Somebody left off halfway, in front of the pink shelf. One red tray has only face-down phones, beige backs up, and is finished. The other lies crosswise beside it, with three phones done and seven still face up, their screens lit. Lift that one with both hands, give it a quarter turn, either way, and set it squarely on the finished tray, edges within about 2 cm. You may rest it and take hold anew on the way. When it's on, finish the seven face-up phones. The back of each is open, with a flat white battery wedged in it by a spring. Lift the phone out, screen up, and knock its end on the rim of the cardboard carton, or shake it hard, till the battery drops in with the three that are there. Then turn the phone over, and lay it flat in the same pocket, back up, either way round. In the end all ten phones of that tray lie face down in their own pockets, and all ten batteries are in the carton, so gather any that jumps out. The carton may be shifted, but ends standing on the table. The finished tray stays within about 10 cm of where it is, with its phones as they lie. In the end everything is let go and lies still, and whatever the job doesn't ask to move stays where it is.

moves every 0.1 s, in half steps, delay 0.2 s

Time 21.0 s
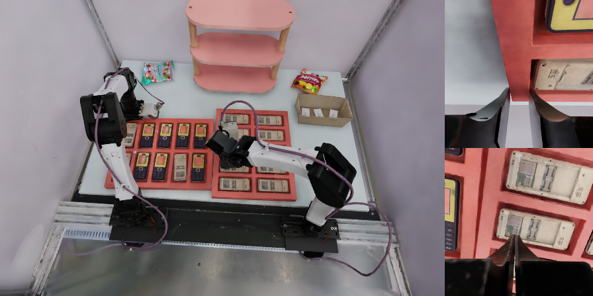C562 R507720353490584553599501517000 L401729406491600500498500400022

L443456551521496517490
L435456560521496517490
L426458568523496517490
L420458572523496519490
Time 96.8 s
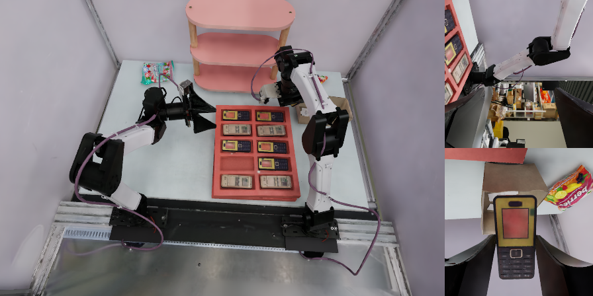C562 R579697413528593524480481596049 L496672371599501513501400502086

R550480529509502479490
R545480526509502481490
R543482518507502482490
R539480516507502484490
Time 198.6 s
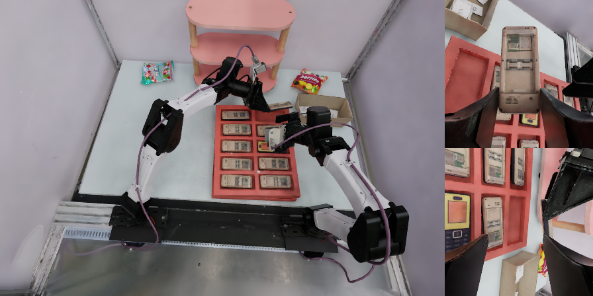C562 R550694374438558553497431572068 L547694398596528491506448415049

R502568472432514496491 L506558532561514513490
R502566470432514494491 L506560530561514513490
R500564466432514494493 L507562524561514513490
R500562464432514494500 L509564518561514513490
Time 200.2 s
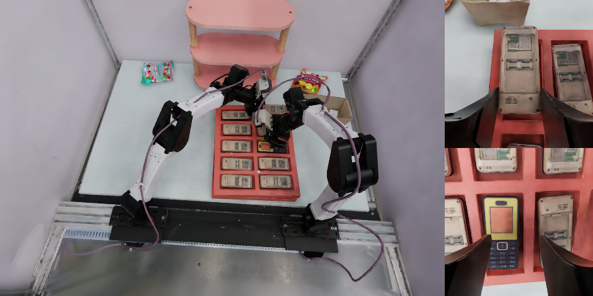C562 R549716374448585509505492600060 L548711408591542500500500400049

R504512470482502499500 L497524486
R504508470484502499500 L497520488
R504506470484502501500 L497520488
R504504472484502501500 L497520488
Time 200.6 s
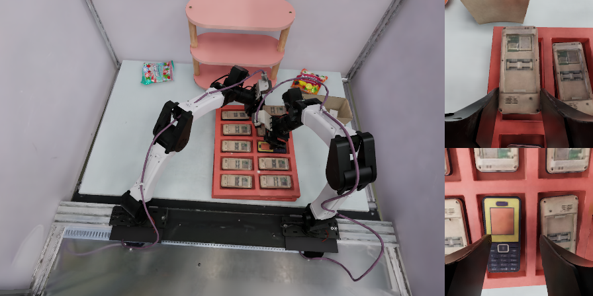C562 R549718373448585508505494600060 L548712408591542500500499400049

R504504472486502501500 L497518488
R503504474486502501500 L497516488
R501504480490502501500 L499512490
R501502486492502502500 L500506494
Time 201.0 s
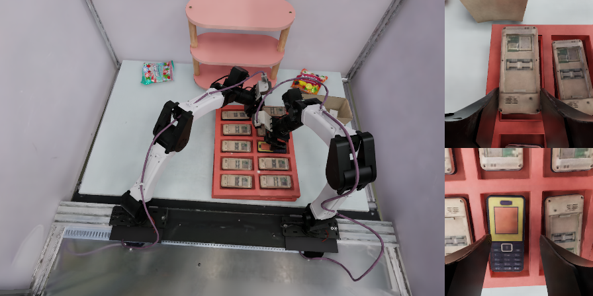C562 R550718372449586505505497600060 L548714407590544499500499400049

R500502492 L502500496
R498500496
R496500498
hold
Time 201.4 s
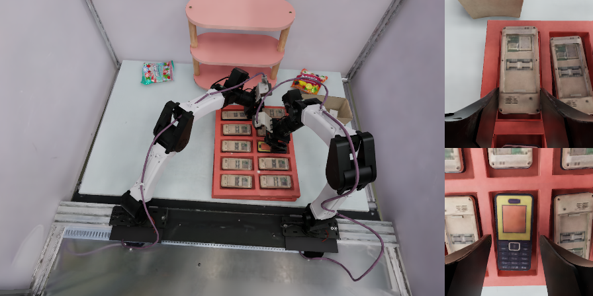C562 R550718370449586503506501600060 L548715407590544499499498400049

hold
hold
hold
hold
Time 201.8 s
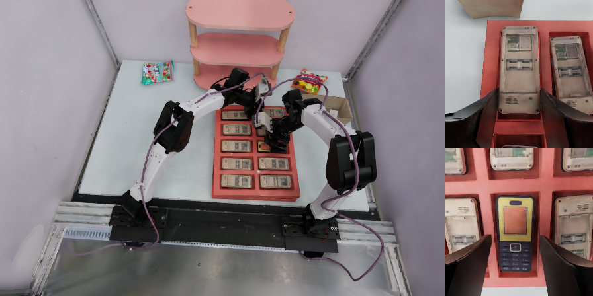C562 R549718370448585502506501600060 L548715407590544498499498400049

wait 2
R500508502 L500498504
R498516502500496498500 L498500508502496500490
R500526500496496498500 L498506506
R500534500492498496500 L498514506500496502490
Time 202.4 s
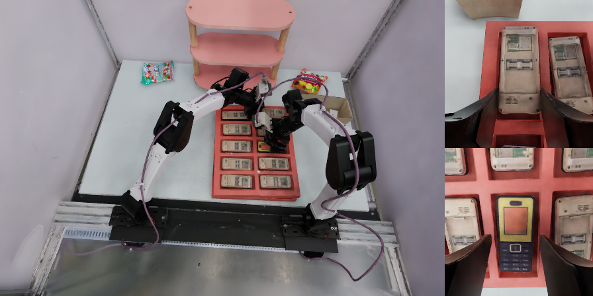C562 R549718369448585502506501600060 L548715406590544498499498400049

R504542498490498497500 L500512508
R504550496488498497500 L503508512
R504560498492500496500 L503506512
R502568498498502498500 L503506512
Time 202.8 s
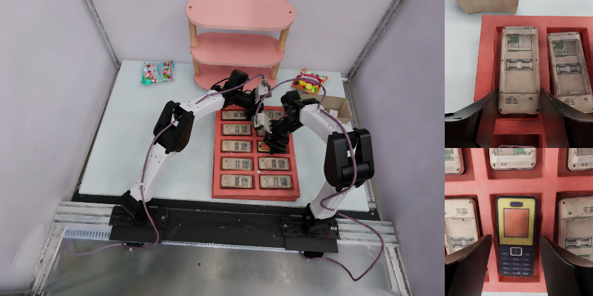C562 R549721369448585499506505600059 L547717406589545497499496400049

R504572500504502498500 L503504512502496500514
R504578502508502498500 L503502512502496500508
R504574502 L503500512502496500507
R504572502 L503500512
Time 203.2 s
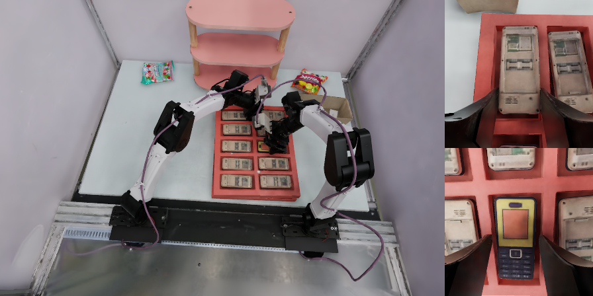C562 R549722369446584502507502600058 L547718406589545497499496400058

R504570502498500492460 L503482512506498498500
R504568502498500492460 L503464512508498496500
R506570494494498492460 L503446512510498493500
R506570494494500492460 L503428512514496491500
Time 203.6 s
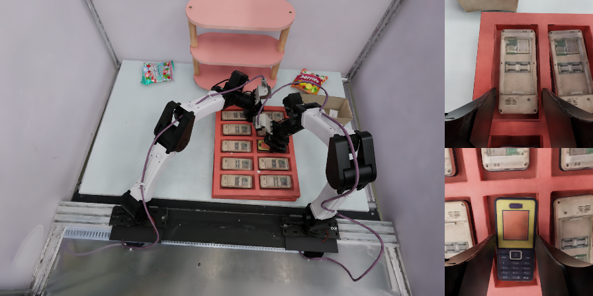C562 R549722371446584505508499600048 L547719406589545497499496400056

R504540494494500492460 L475426513514498495520
R504510494496500492490 L445426515512498499520
R504486494494500492490 L417428513510500503515
R504462494496500492490 L396434512508502508500
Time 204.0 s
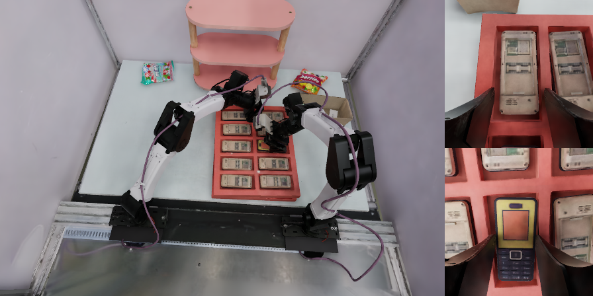C562 R549721371446584505508499600048 L547717406589545497498498400075

R504440496498500494490 L384446512507502510500
R504416498 L384458504505504512500
R534422502507498482490 L387470492503506514500
R564436499510496469490 L393470486501508512500
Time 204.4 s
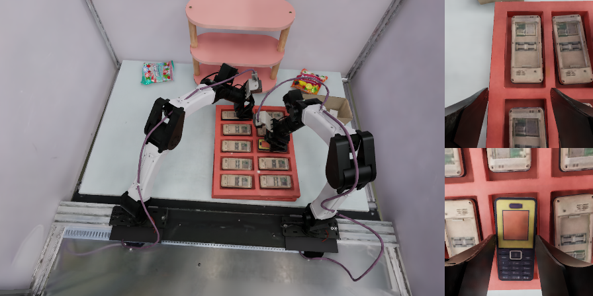C562 R549716371446584502508502600048 L533712410588548500500501400076

R590452501512494457490 L393470484501508512500
R605454510515492451490 L391470484501508512500
R608448534519492449490 L417484482499508510500
R605448546519490447490 L447498479494508506500
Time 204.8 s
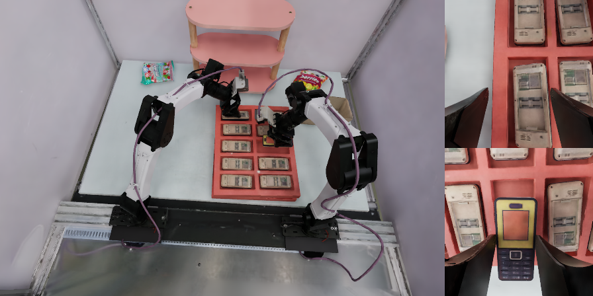C562 R556710371456590502506500600048 L519712411584554500499501400076

R595454559517490447490 L475502475492506504500
R590464565513490445490 L485504475492506502500
R584472570511490443490 L489504477492504500500
R580470574513492443490 L489504479492504500500
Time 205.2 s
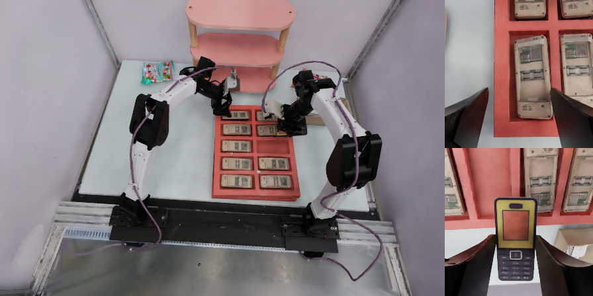C562 R566703380474596510501490599048 L513713411582557499498501400076

R574466580513492443490 L491502478492504500500
R567464583515492443490 L491496482494504500500
R561464587513492441490 L491496482494504498500
R559466585513492441490 L491496482494504498500
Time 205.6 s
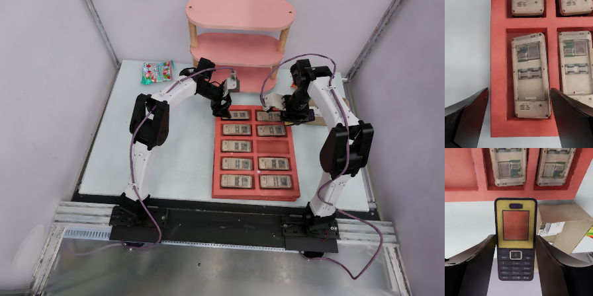C562 R574700393494599515495485599048 L513714410582557498497500400076

R543470558509492453490 L491496482494504498500
R539470552510492455490 L493496484494504500500
R539468546510492457490 L493494488
R537464556512494457490 L496492494
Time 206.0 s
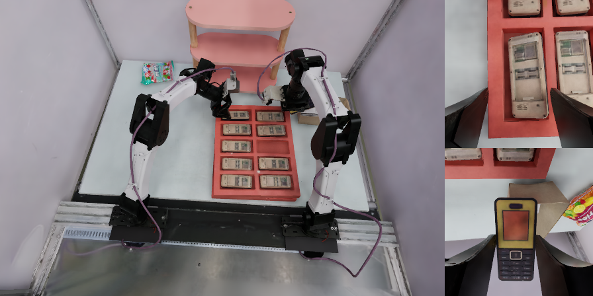C562 R579700404511598518490483598048 L513714409582557496496498400076

R530470540510494465490 L498490500
R532476532506496468490 L498490504
R531476524506496470490 L498488506
R530472530508496470490 L498490506
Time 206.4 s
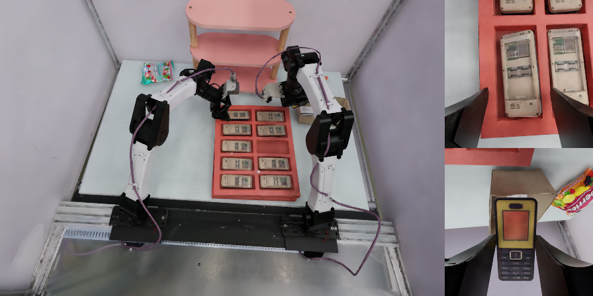C562 R581699410521596521486482597048 L512715407581558493495496400076

R528476529508496472490 L498490506
R525474527508496472490 L500490506
R525472525509496473490 L500490506
R523472527511496473490 L500490506
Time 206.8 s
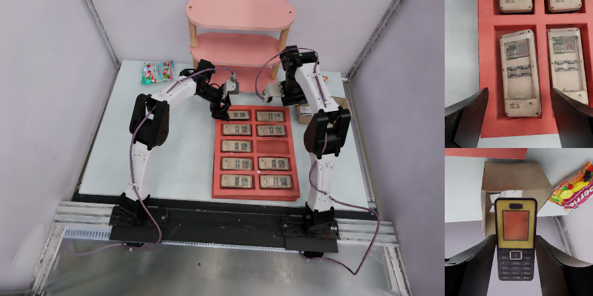C562 R583700414526594522484482597048 L512715407581558493495496400076

R524470529511496473490 L502490504
R521470525511496477490 L502490504
R517470523511498479490 L502490504
R515468517511498481490 L502492504
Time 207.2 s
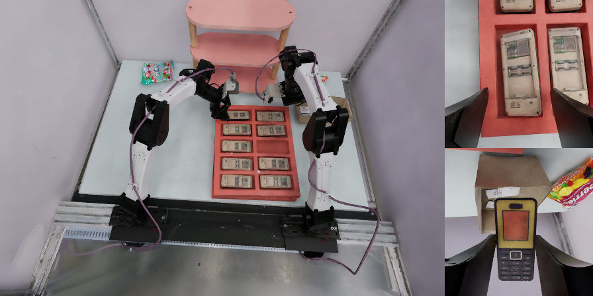C562 R585700416530593522482483597048 L512715407582558494495496400076

R515468515511498483490 L502494504
R515470513509498483490 L502496504
R513470513509498483490 L502498504
R513472511509498485490 L500498504
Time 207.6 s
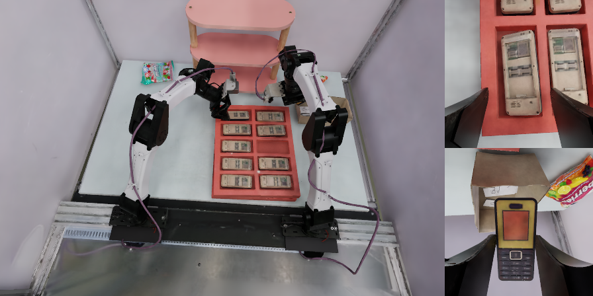C562 R585700416531592523481482597048 L512714408582557494495497400076

R509476510507500488490
R508482506506500492490
R506486502504502496490
R504494500
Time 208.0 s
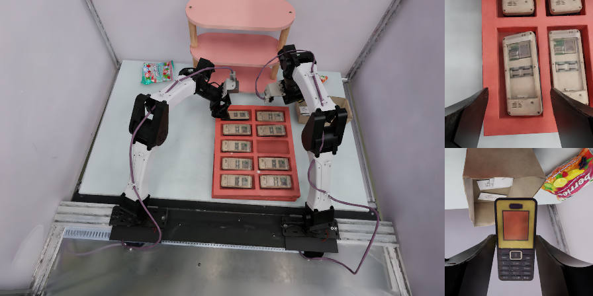C562 R586697418536589526479481596048 L512713408582557494495497400076

R502496500
hold
hold
hold
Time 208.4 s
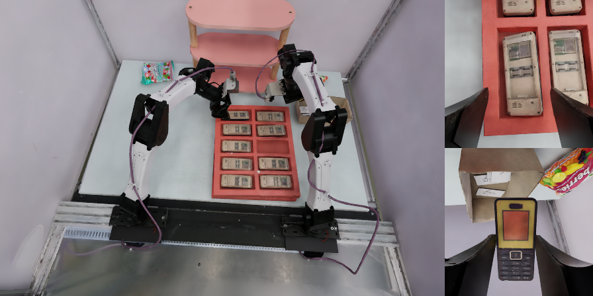C562 R586696418537589527479480596048 L512713408582557494495497400076

R500502496
R500502496
R500502496 L500486500504500498500
R500502496 L502470500506500498500
R500502496 L500454500510500495500
R500502496 L500440500512500493500
R500502496 L496454500510500495500
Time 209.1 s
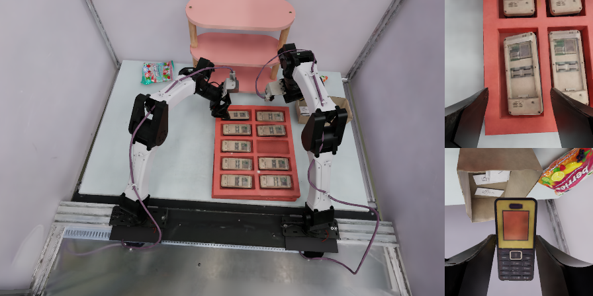C562 R586696418537589527479480596048 L512711408582557495495499400076

R500502496 L492476500504500498500
R500502496 L496506498
L502526498494500502500
L506536494492500504500
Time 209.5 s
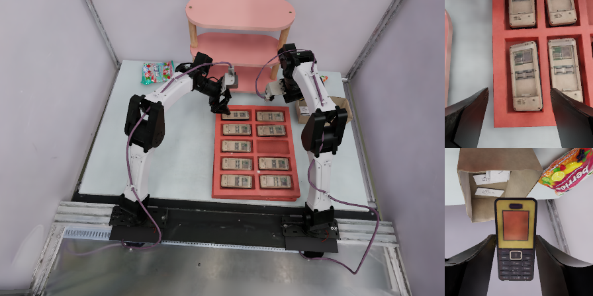C562 R586696418537589527479480596048 L512705409584555498496504400076

L506542494492500504500
L506548494490500505500
L506552494488500505500
L506560492486500507500
L503566490486502507500
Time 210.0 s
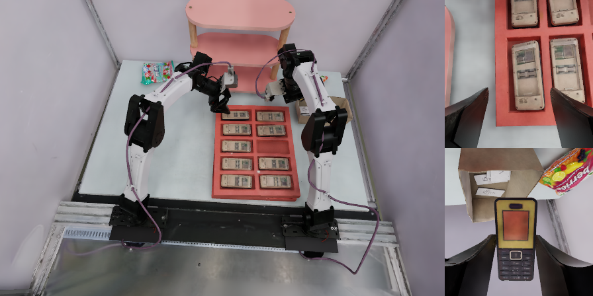C562 R586696418537589527479480596048 L512704409584555499496505400076

L503566490486502507500
L503560490486500507500
L503554490488500507500
L503550490488500507500
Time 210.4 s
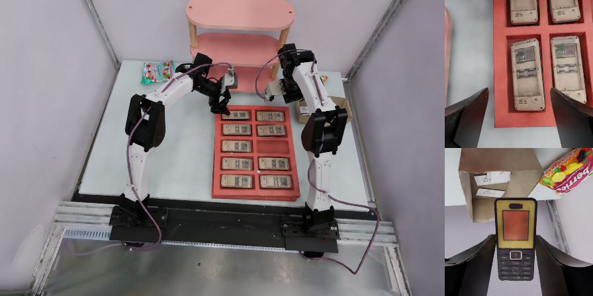C562 R586696418537589527479480596048 L512707409583555498496503400076

L503550490488500505500
L503550490488500507500
L503550490488502507500
L503548490488500505500
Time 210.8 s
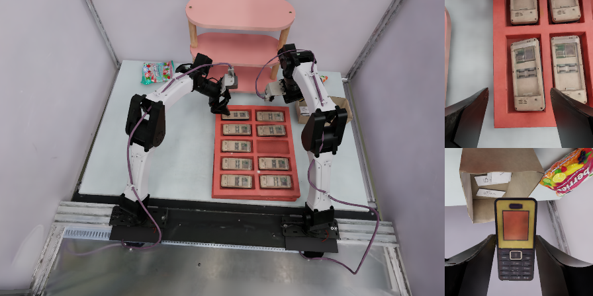C562 R586696418537589526479480596048 L512707409583555498496503400076

L502534492492500504500
L500514494
L500502496
L500500496
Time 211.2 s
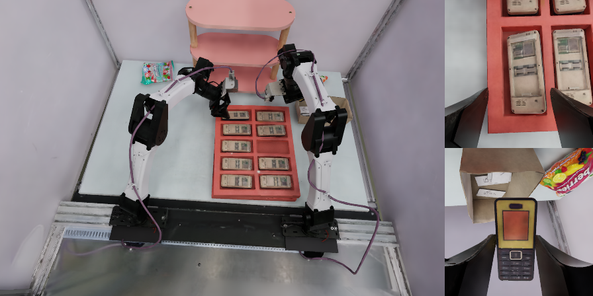C562 R586697418537589526479480596048 L512713409582557496496498400076

L500500496
hold
hold
L500494500
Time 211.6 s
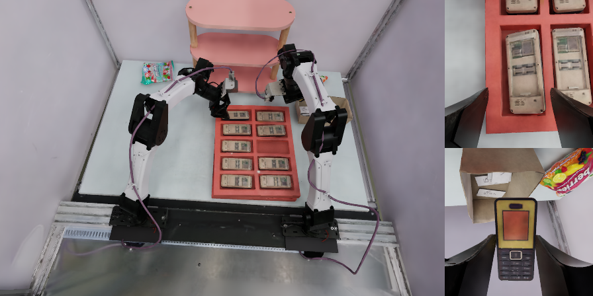C562 R586697418537589526479480596048 L511714409582557495496497400076

L500494500
L500494500
L500494500
L500492502
L500492502
